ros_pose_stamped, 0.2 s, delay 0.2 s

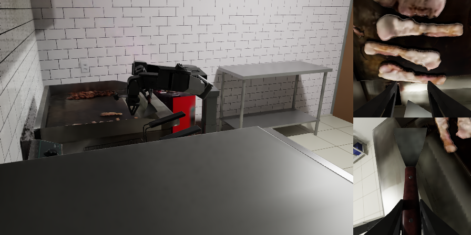R 420 141 455, -22 68 -70, 91 -13 -41, 24. L 525 328 430, 9 0 -100, 13 -99 1, 45. Base. Camera 517 1982 995, -14 -93 -34, -99 15 0
right_pose: {position: {x: 0.4203, y: 0.1410, z: 0.4551}, orientation: {x: -0.740, y: -0.549, z: -0.126, w: 0.368}}
right_gripper: {position: 0.0240}
left_pose: {position: {x: 0.5253, y: 0.3280, z: 0.4303}, orientation: {x: 0.997, y: 0.065, z: 0.044, w: 0.002}}
left_gripper: {position: 0.0447}
base: {forward: 0.0000, left: 0.0000, turn_left: 0.000}

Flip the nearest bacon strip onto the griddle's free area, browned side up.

right_pose: {position: {x: 0.4239, y: 0.1422, z: 0.4561}, orientation: {x: -0.742, y: -0.544, z: -0.128, w: 0.372}}
right_gripper: {position: 0.0000}
left_pose: {position: {x: 0.5224, y: 0.3289, z: 0.4285}, orientation: {x: 0.997, y: 0.064, z: 0.044, w: 0.002}}
